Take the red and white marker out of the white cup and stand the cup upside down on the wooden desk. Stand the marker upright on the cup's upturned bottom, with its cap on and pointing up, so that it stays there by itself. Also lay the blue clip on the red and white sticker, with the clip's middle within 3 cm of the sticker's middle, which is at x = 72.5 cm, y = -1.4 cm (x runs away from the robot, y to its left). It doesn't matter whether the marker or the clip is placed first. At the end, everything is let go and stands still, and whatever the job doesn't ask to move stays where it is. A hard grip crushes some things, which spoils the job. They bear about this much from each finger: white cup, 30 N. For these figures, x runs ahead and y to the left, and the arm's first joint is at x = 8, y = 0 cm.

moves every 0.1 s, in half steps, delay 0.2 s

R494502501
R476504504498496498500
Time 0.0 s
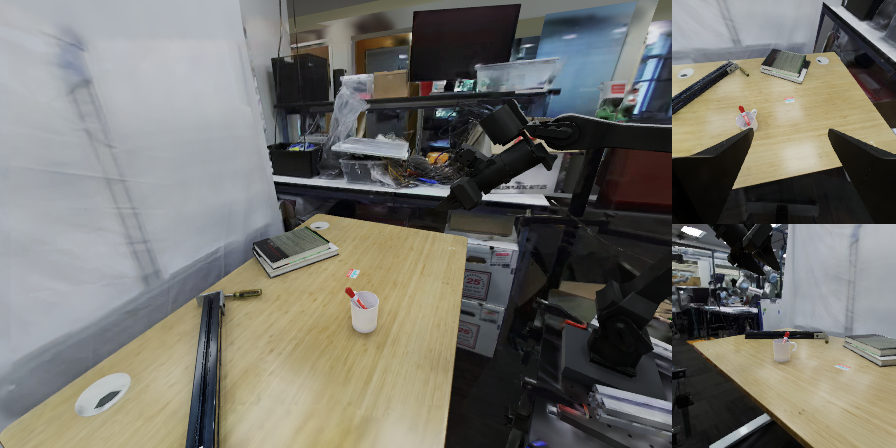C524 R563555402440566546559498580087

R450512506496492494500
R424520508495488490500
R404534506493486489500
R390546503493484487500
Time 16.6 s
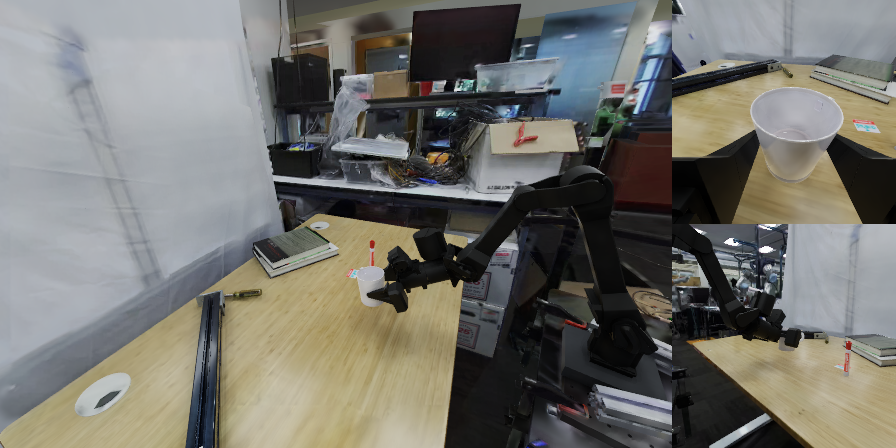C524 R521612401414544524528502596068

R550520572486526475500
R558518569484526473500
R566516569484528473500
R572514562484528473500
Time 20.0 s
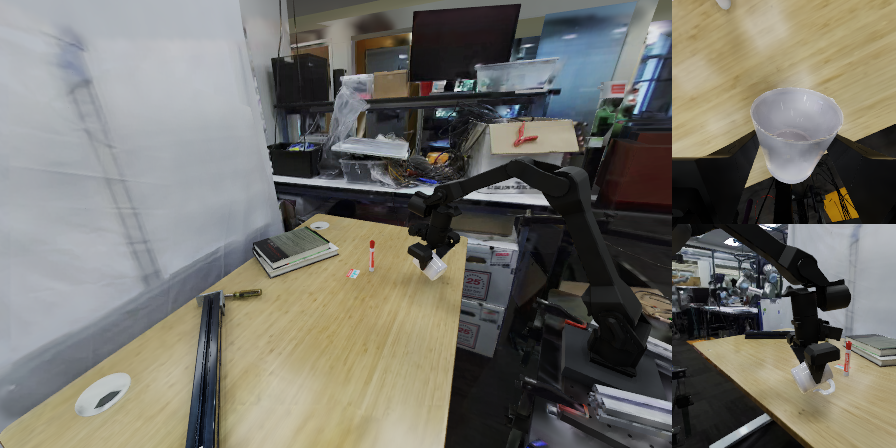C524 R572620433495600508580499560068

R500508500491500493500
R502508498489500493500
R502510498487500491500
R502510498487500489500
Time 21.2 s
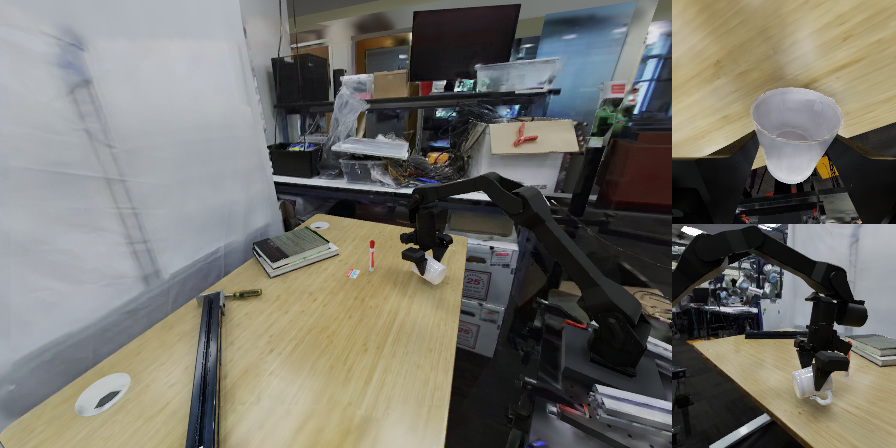C524 R572624433512598487580498560068

R502508500491500493500
R502508498494500497500
R500508500
R500508500
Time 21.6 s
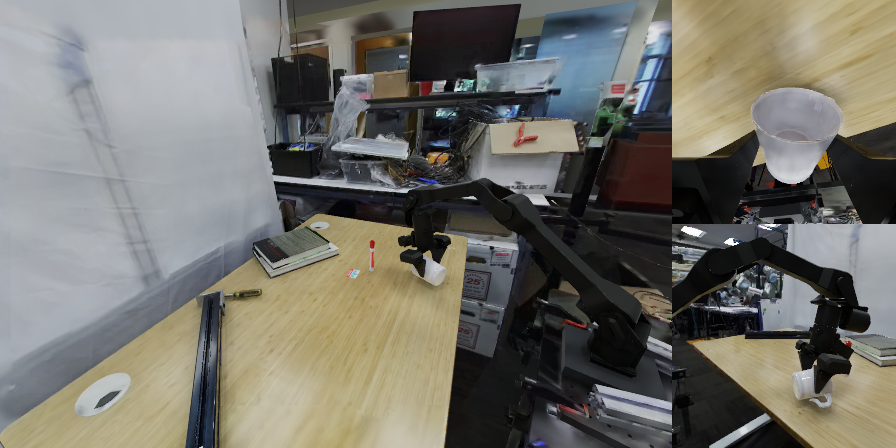C524 R572626433517597483580497560068

R500508500
R500508500
R500508498
R502508498
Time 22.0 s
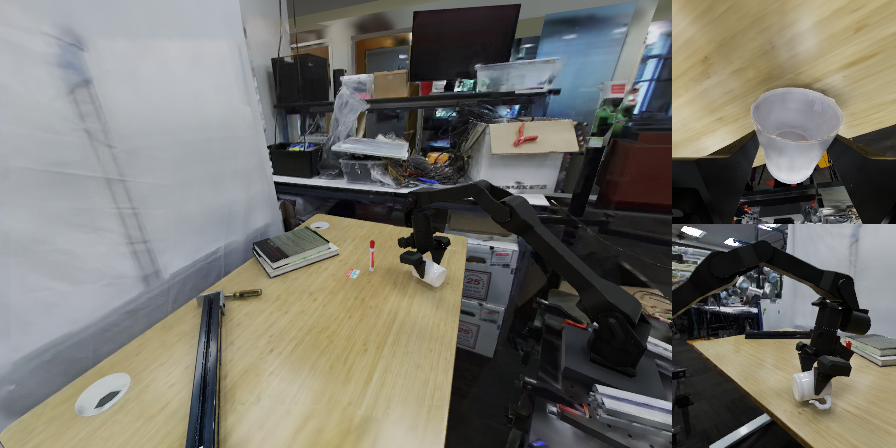C524 R572627433517597482580497560068

R500510500
R500506500
R502510498
R500500500
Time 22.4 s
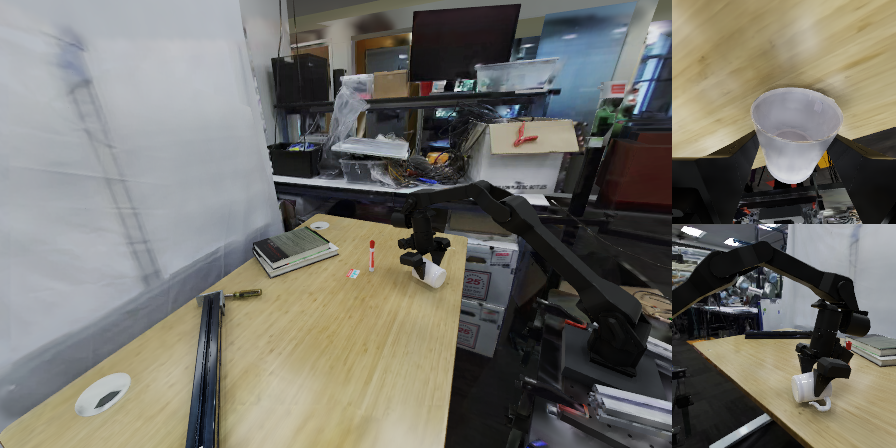C524 R572628433517597482580497560068

R500500500
hold
hold
R500502502502500500518
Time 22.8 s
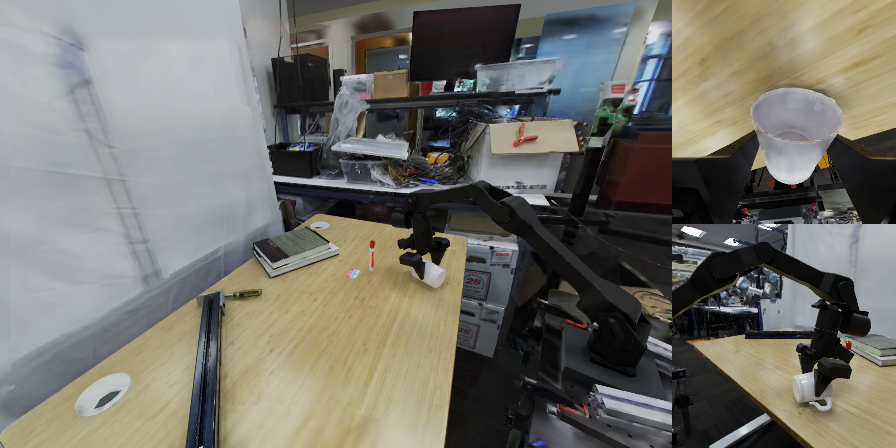C524 R572628433517597482580497560068

R500502500500500500518
R502502498500500500511
hold
hold
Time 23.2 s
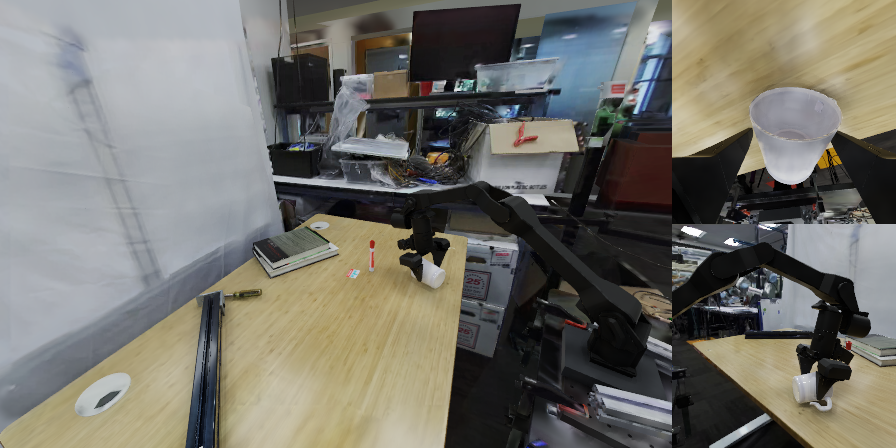C524 R572628433517597482580497560086

hold
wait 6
R500500502511500509500
R500502502524500518500
R496502502532500525500
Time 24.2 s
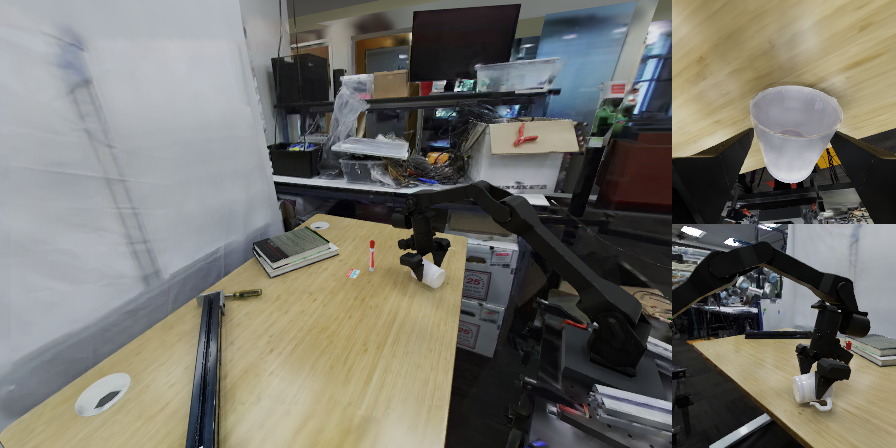C524 R572628432515598484580497560086

R496500502532500525500
R496498504532500525500
R498500504530500526500
R498502504532500523500
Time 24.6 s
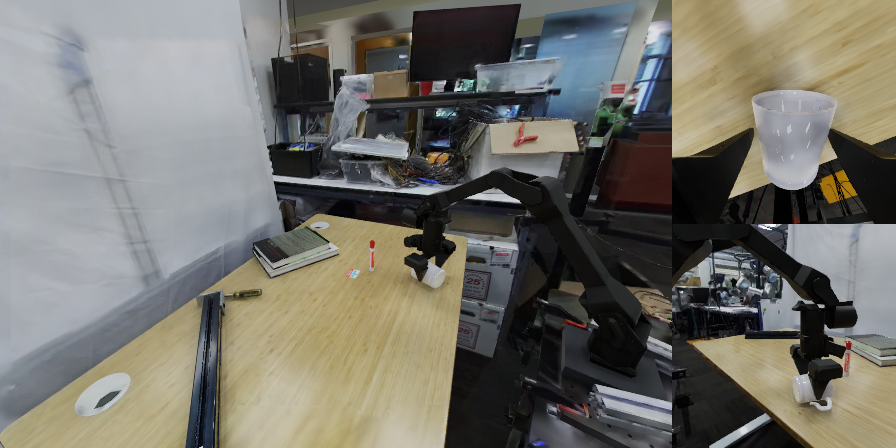C524 R572628433498600507580498560086

R498500502532500523500
R498498502532500525500
R498496502532498525500
R498498504532498523500
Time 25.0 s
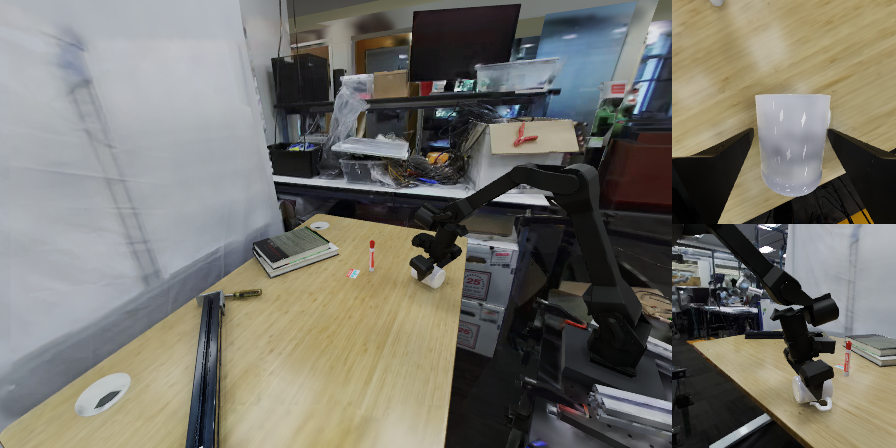C524 R572629433481594528581498559086

R498498504532500523500
R498496502532500525500
R498496500532500525500
R498496500532498523500
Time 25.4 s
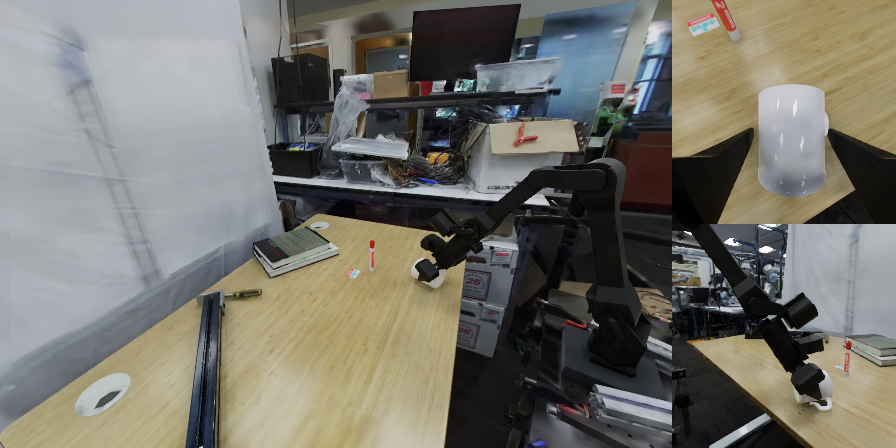C524 R571628434466581548580498560086

R498498500532498523500
R498496502532500523500
R500498500532500523500
R500496502532500523500
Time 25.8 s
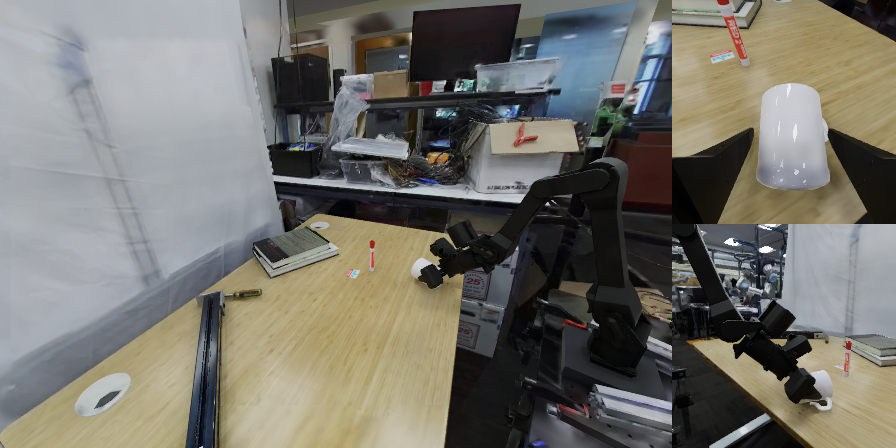C524 R571628434454562564580499560086

R500498500532498523500
R500496500530498522500
R500494500528498520500
R500498500515500511495
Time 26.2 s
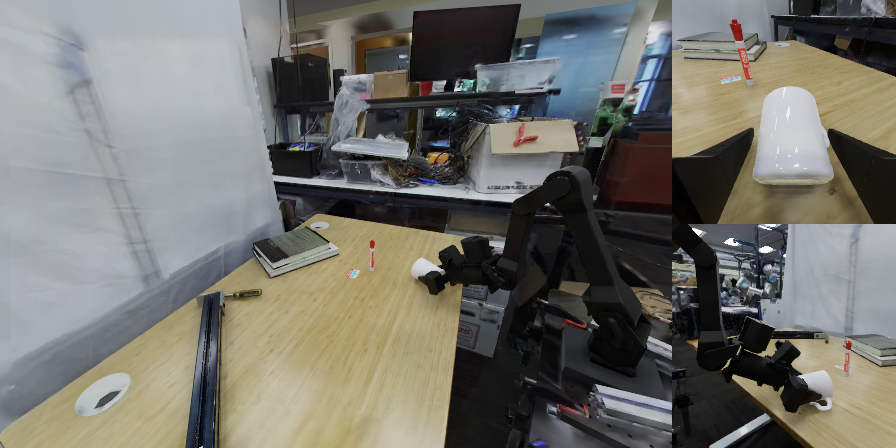C524 R571627434445538575580499560086

R498500500504500504495
R500500500500500500494
R498500500500500500494
R500500500500500500495
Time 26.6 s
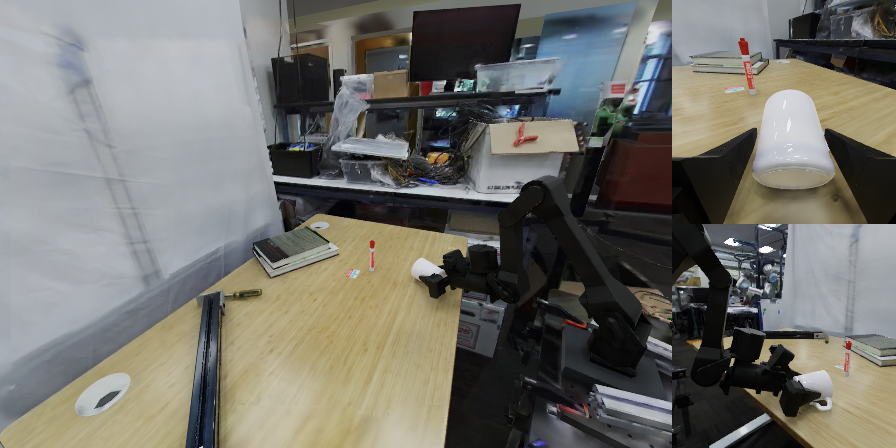C524 R571627434443530576580499560079

R500498500500500500494
R500500500500500500494
R500500500500500500494
R500502500500500500494
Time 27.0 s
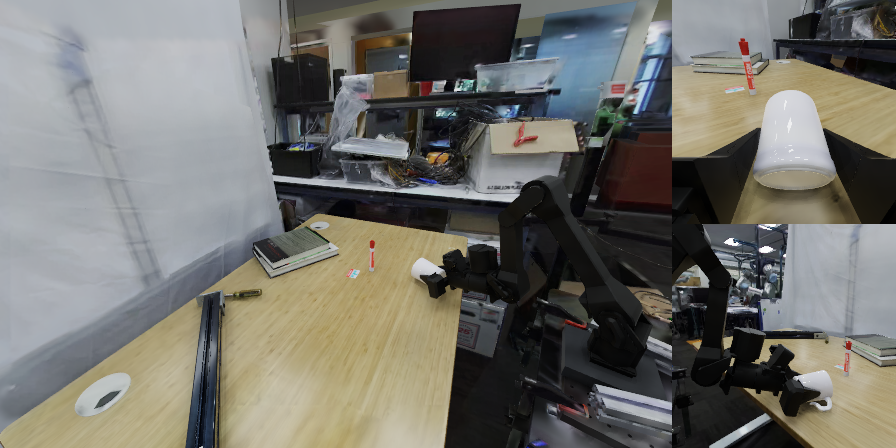C524 R571627434443530576580499560069

R500500500500500500495
R498500500500500500507
hold
hold
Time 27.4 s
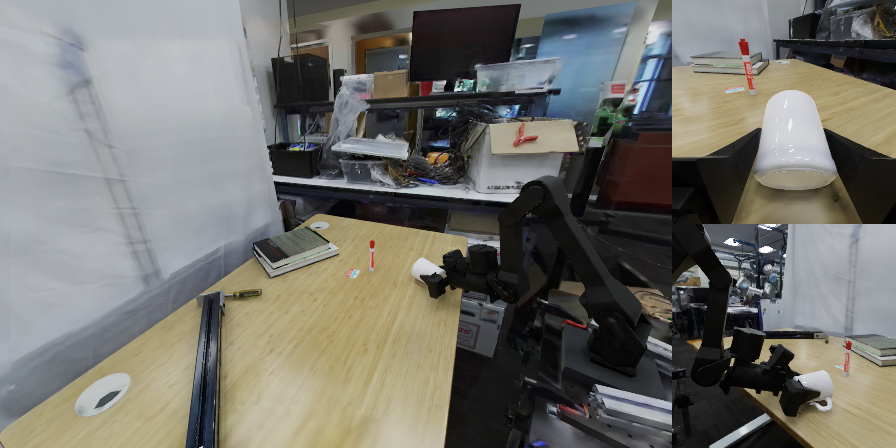C524 R571627434443530577580499560068

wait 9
R500484500492500495500
R502472500483500487500
R504472498474500480500
R502474498470500478500
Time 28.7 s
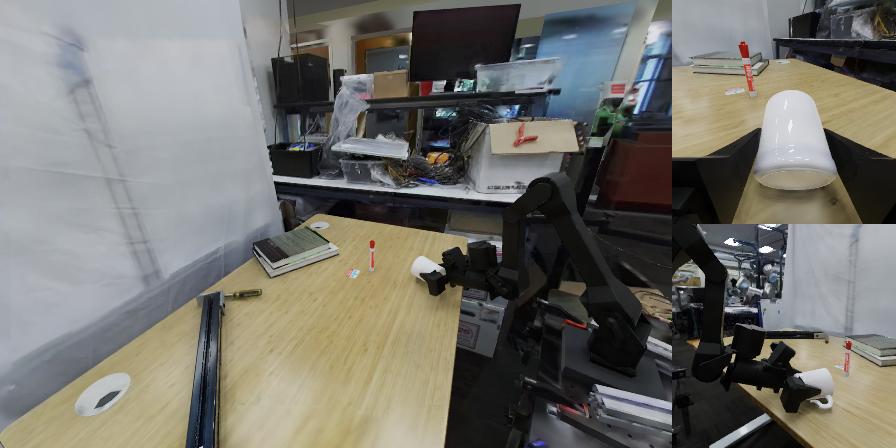C524 R571625434445537575580499560068

R502482496468500477500
R504488496468500477500
R503490494468500477500
R503492492468500477500
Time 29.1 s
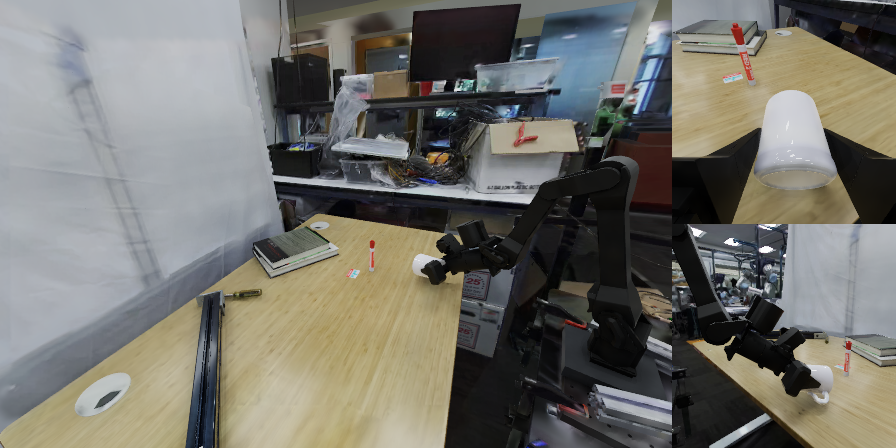C524 R571621434452560564580499560068

R503490494470500478500
R505494494470500476500
R504494496468500477500
R504496496468500477500
